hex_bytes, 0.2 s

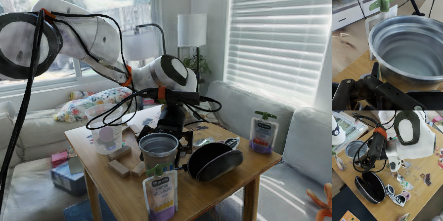R -29 332 462, -28 42 -86, -95 0 30, 88. Camera 398, -1 38 92, 100 3 0

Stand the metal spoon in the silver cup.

7FF8058007F8801807000
